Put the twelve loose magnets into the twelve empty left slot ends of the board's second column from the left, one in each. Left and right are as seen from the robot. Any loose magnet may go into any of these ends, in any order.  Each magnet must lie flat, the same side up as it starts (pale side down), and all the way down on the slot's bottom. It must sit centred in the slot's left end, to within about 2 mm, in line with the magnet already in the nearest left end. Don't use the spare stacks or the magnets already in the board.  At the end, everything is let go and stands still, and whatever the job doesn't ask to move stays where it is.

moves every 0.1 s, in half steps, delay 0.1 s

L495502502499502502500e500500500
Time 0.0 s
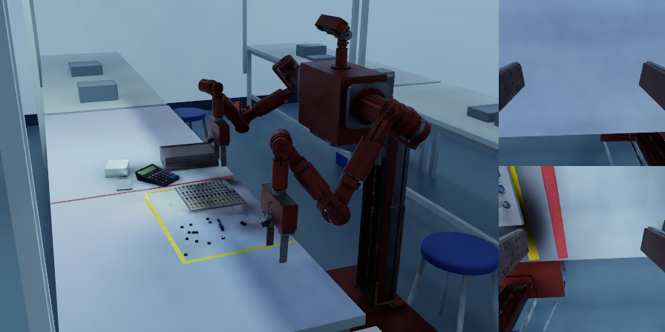C520 R469694800502600503467498594094e491664837 L519689597497600500468499595094e562664608

L483508511501508503500e499500502
L463512518504514508500e497500501
L444514526504520512500e497500503
L430518534503524514500e497500503
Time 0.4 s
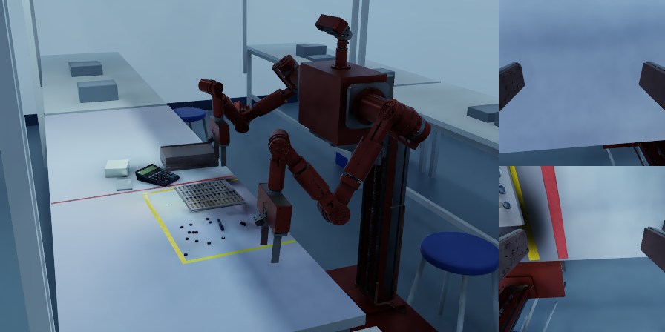C520 R469694800502600503467498594094e491664837 L510691599490599501476497597094e561663608

L418520544504528518500e497500503
L410520554505532521500e496500505
L404522565504534523500e496500505
L404522571506534525500e496500505
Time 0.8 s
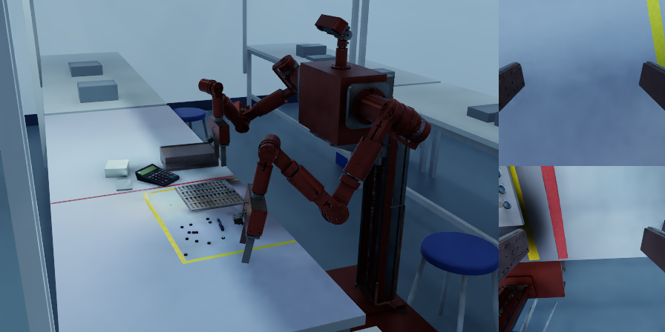C520 R469694800502600503467498594094e491664837 L490694609474596506500493600094e561663609

L407520579506534525500e496500505
L409518584506534525500e496500505
L413516587507532526500e495500507
L421514588507530526500e498500506
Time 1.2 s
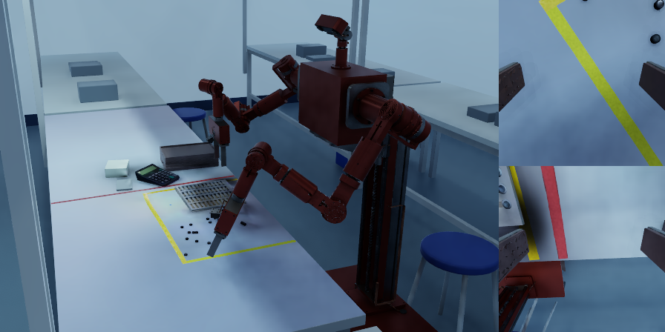C520 R469694800502600503467498594094e491664837 L469698626458589518527493596094e560663610

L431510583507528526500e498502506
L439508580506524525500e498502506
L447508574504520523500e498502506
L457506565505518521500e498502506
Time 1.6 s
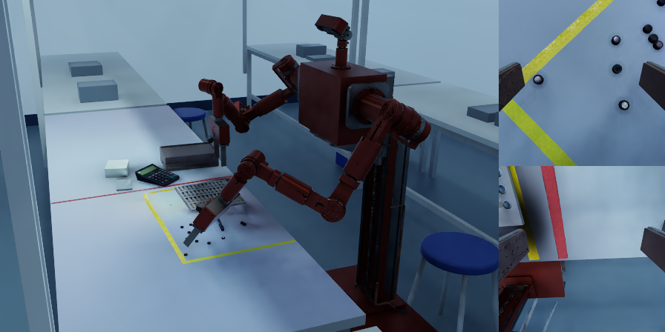C520 R469694800502600503467498594094e491664837 L456698640446580528543497590094e559663610

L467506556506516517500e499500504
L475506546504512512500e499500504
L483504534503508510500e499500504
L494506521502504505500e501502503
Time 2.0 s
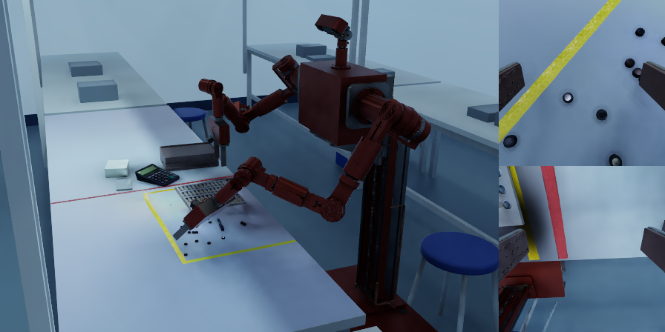C520 R469694800502600503467498594094e491664837 L448699650440572536553501585094e558663611

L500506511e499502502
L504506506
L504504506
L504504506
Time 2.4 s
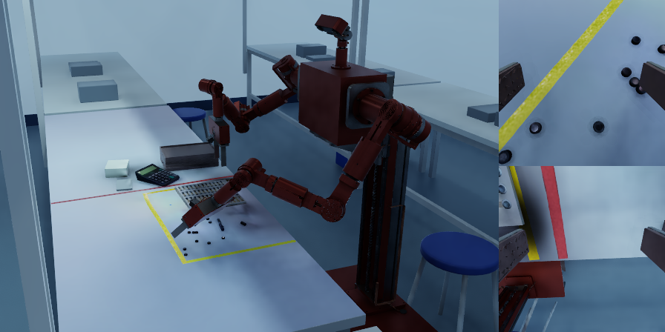C520 R469694800502600503467498594094e491664837 L447698652439570537554502584094e558663611

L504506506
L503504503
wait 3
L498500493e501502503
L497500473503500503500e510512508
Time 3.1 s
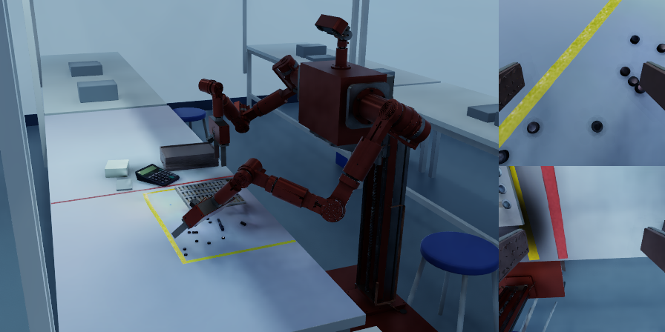C520 R469694800502600503467498594094e491664837 L447699652439570537554501584094e559664612

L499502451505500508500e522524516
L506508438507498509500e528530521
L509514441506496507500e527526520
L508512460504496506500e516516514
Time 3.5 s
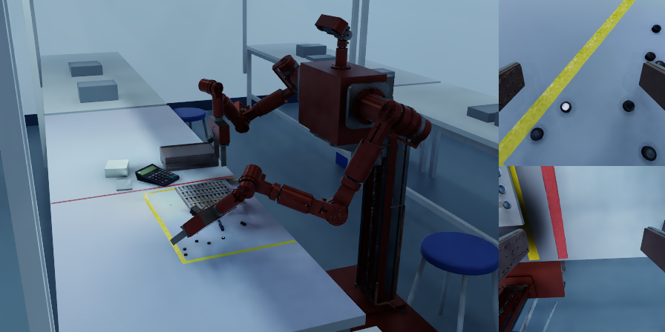C520 R469694800502600503467498594094e491664837 L448700639435565539553502585094e563667615

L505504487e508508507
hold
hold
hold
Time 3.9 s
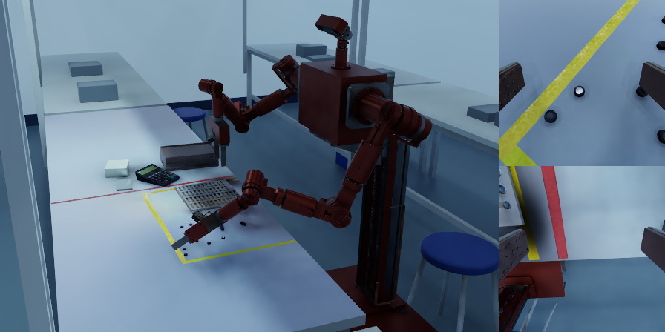C520 R469694800502600503467498594094e491664837 L449701638434564539552501585094e565669616

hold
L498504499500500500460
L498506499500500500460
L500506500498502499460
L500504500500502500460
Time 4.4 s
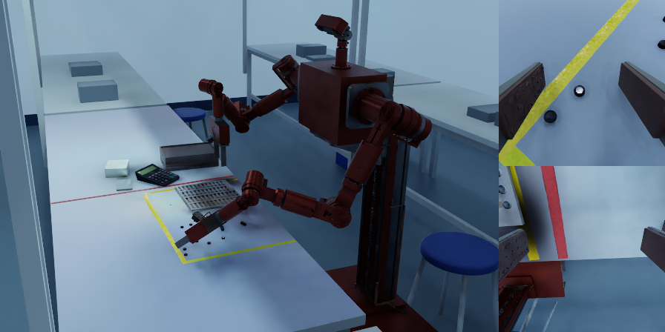C520 R469694800502600503467498594094e491664837 L449702638434564539552501585047e565669616

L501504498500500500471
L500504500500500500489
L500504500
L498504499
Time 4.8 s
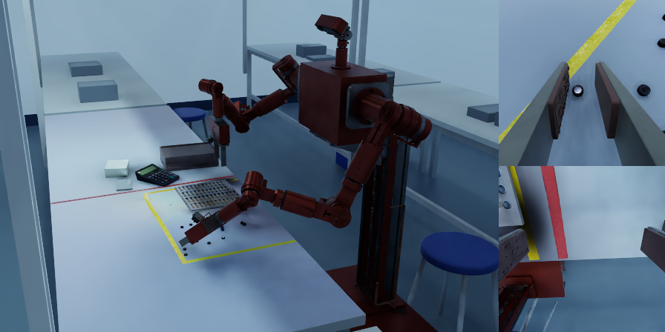C520 R469694800502600503467498594094e491664837 L449703638434564540553501585020e564669616

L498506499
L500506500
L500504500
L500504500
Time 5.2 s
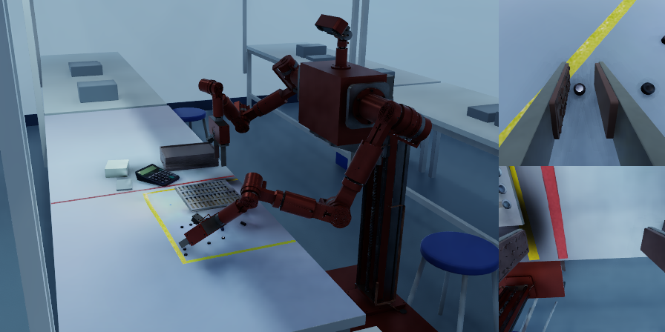C520 R469694800502600503467498594094e491664837 L449704638434564540553501585019e564669616

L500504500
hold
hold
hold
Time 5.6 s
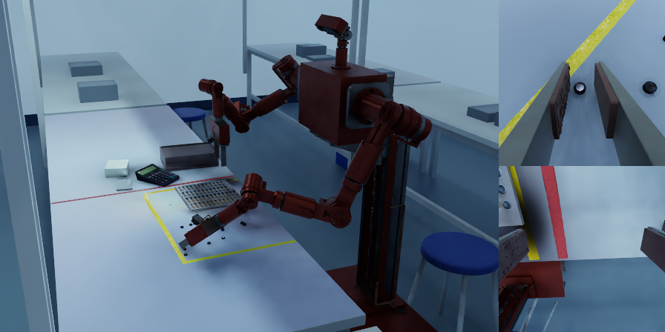C520 R469694800502600503467498594094e491664837 L449704638434564540553501585019e565669616

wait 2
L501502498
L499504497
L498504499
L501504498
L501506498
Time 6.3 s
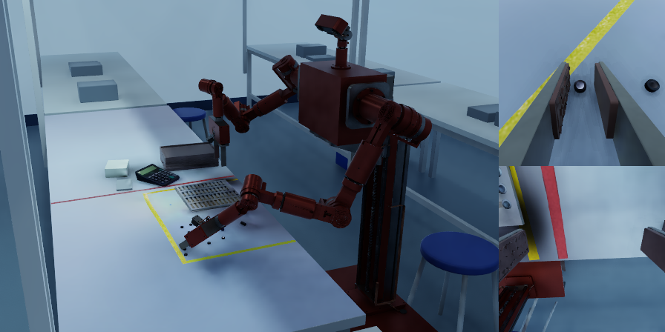C520 R469694800502600503467498594094e491664837 L448705638434564540553501585019e565669616

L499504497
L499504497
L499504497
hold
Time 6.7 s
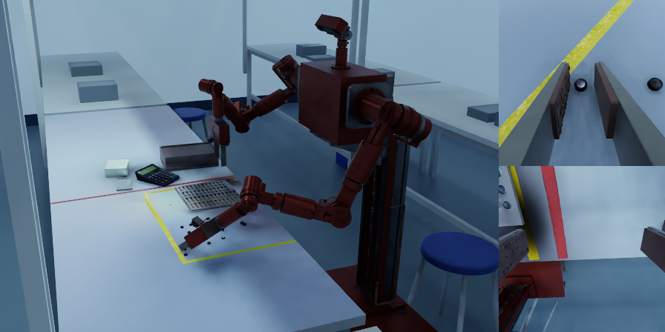C520 R469694800502600503467498594094e491664837 L448706637434564540553501585019e565669616

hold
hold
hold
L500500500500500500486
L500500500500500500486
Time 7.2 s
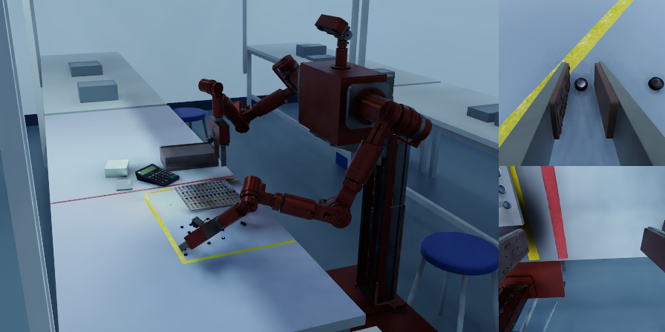C520 R469694800502600503467498594094e491664837 L448706637434564540553501585014e565669616

hold
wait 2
L500488500
L500476500
L500472500
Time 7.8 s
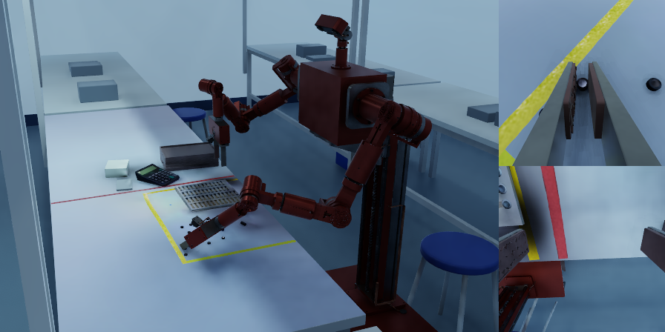C520 R469694800502600503467498594094e491664837 L448704638434564541553501585009e564669616

L500476500
L500488500
hold
hold
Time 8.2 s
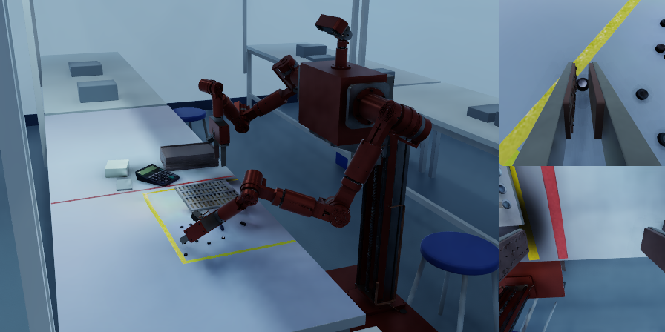C520 R469694800502600503467498594094e491664837 L448701638434563541553501585009e564668616

hold
L501502522501504498491e496498505
L501504579503516499491e486496516
L508504652504532500491e474492529
L522502713506546500491e465486543
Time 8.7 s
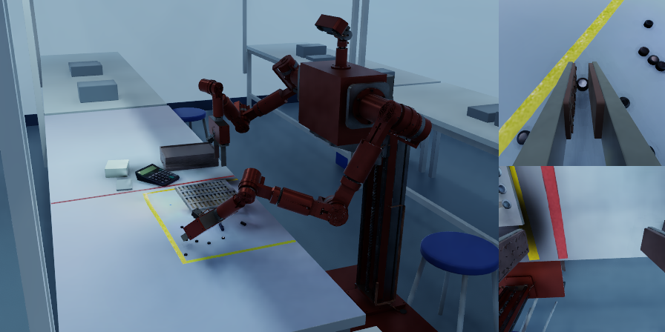C520 R469694800502600503467498594094e491664837 L449702654441564549563499578009e560667620

L543498748504554500491e457478552
L568496755503558499491e455474560
L589494746502560501491e457470565
L603494723499556502491e459468564
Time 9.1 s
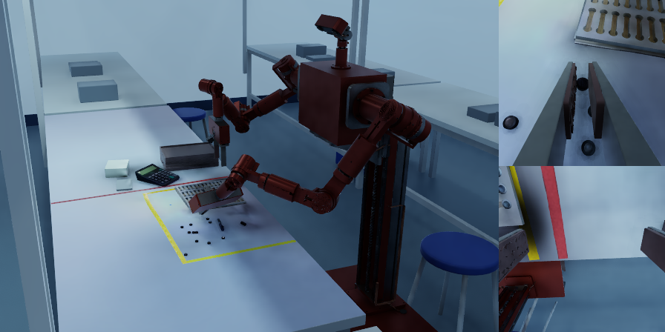C520 R469694800502600503467498594094e491664837 L463702708467563570590497544009e552662631

L604496687497550503491e465468560
L592498645497542503491e474470552
L575500602497532503491e481476540
L545500557499518504491e490486522
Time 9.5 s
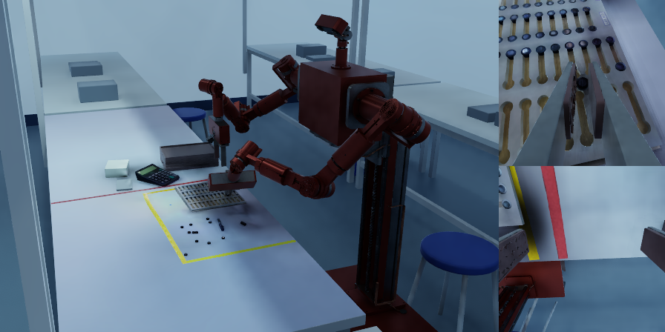C520 R469694800502600503467498594094e491664837 L481702738488564576599500516009e546657641

L516500521499506502491e497496508
hold
hold
hold
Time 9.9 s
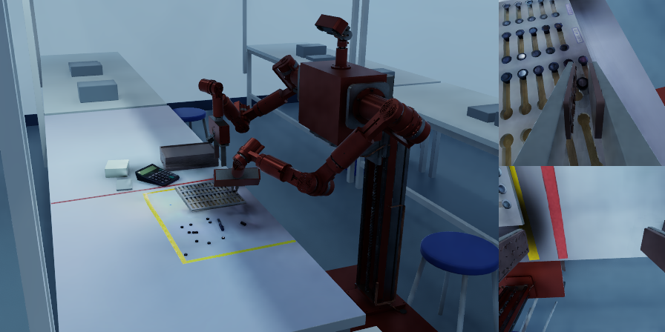C520 R469694800502600503467498594094e491664837 L485702744491564576599500511009e545655643

hold
L498500499
L497502497
L497502497
L496504499
L498504499
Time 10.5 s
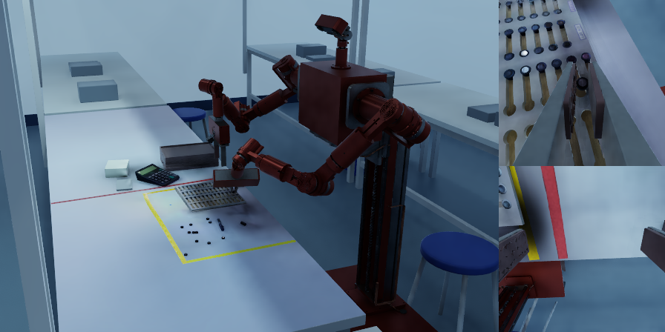C520 R469694800502600503467498594094e491664837 L484703742491565576599501511009e545655643

L497502497
L497504497
L497504497e504504508
L498504499
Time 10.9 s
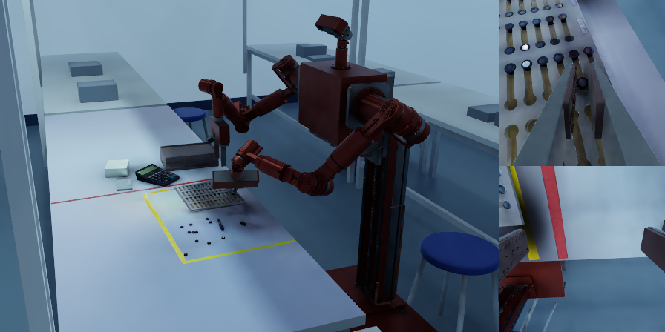C520 R469694800502600503467498594094e491664837 L483703742491564576599501512009e545655644

L500504500
L500504500
hold
hold
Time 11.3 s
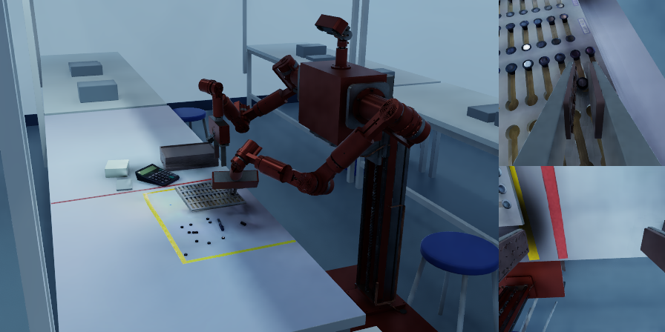C520 R469694800502600503467498594094e491664837 L483704742491564576599501511009e545656644

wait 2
L502502501
L502504501
L501504503
L501504503
L502504501
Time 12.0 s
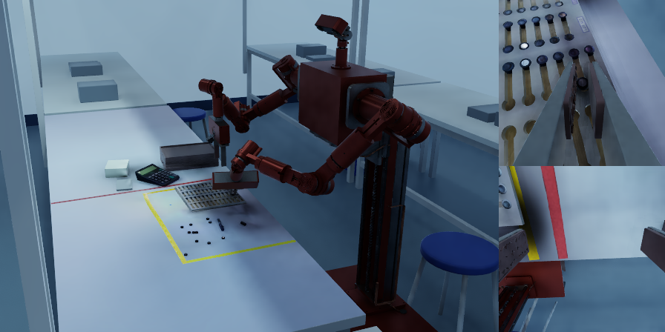C520 R469694800502600503467498594094e491664837 L484705742491564576599500511009e546656645

L502504501
hold
hold
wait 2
L502500501500500500514
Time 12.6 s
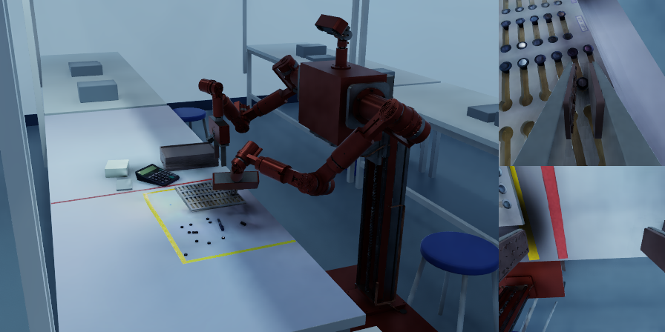C520 R469694800502600503467498594094e491664837 L484705742491564576599500511009e546656645

L502500501500500500506
hold
hold
L497488503502500501500
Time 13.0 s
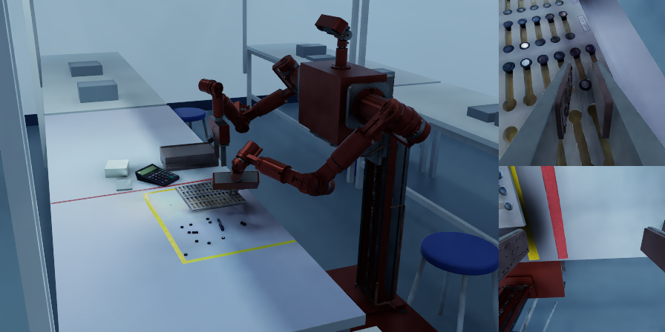C520 R469694800502600503467498594094e491664837 L484705743491564576599501511015e546656645

L495480507504500501500
L499476502
L504474495496500499500
L502484494
